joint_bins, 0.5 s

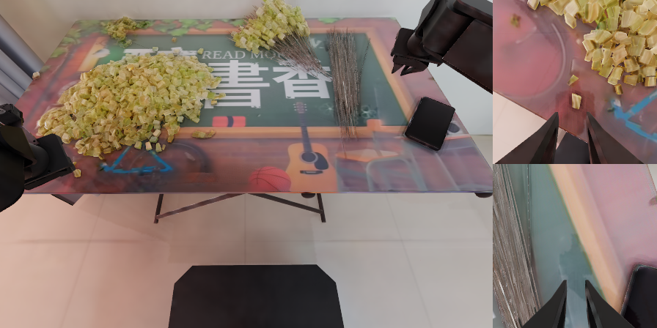R joints -63 40 65 -69 -70 -48 68, 705 -366 72, 32 -14 -94, -39 -92 0, 19. L joints 14 -65 -36 124 65 75 -62, 437 406 46, 33 20 -92, 50 -87 -1, 29. Torso joints 120. Base. Camera 220 25 441, 50 0 -87, -1 -100 -1

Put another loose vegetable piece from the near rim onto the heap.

128 128 128 128 128 128 128 51 122 131 134 125 120 125 123 76 128 128 128 128
